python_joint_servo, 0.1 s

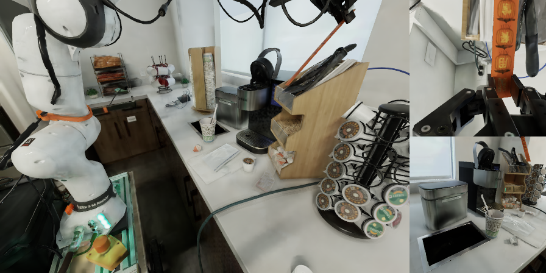R joints -21 16 7 -70 -7 131 8, 766 -230 513, 64 -25 -72, 37 93 1, 24. Camera 203 -551 483, 34 81 -49, 90 -43 -8
arm.servo_j([-0.368, 0.285, 0.118, -1.225, -0.126, 2.279, 0.146])
arm.gripper.move(0.024)

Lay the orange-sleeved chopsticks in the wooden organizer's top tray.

arm.servo_j([-0.345, 0.487, 0.082, -0.898, -0.177, 2.109, 0.203])
arm.gripper.move(0.000)
